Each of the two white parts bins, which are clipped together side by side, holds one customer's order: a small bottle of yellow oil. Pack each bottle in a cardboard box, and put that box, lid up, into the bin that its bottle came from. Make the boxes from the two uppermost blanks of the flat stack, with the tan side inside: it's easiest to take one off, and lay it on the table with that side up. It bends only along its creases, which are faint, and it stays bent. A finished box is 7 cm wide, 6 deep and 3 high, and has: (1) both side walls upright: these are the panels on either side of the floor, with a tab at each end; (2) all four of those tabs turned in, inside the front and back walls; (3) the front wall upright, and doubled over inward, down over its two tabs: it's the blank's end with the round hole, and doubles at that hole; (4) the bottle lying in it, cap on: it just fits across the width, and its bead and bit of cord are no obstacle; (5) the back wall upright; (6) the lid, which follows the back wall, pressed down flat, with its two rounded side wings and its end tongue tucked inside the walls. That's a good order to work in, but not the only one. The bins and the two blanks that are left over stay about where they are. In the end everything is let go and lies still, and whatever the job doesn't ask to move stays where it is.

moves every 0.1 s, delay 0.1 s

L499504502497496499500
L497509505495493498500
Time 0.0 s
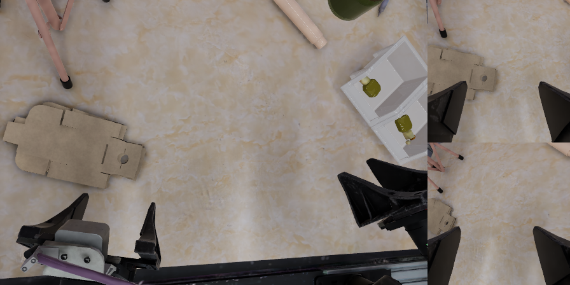C576 R586614248461532586587544523091 L494619238521539590597479487091

L495516509491486496500
L492520512488481495500
L490522514486477494500
L489520514487475494500
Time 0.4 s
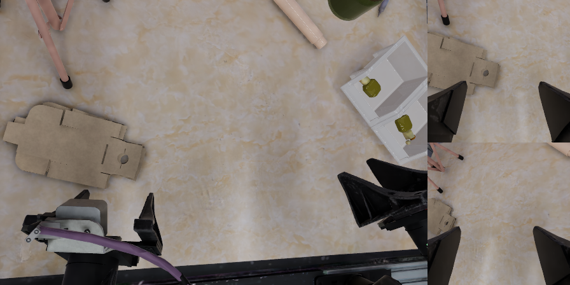C576 R586614248461532586587544523091 L493626240512549586597476499091

L489514515488474493500
L489508515491474492500
L489507516491474492500
L488509515491473492500
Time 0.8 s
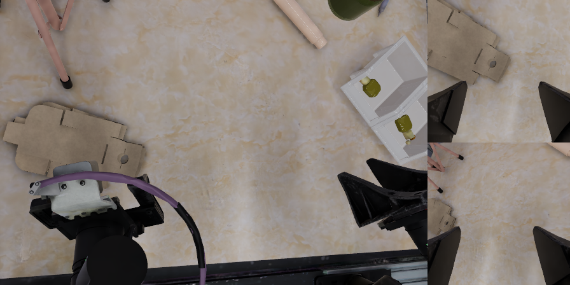C576 R586614248461532586587544523091 L491637244496566575593475527091

L486510515490472493495
L487510515490472493495
L488511514490473494495
L488513513489473495500
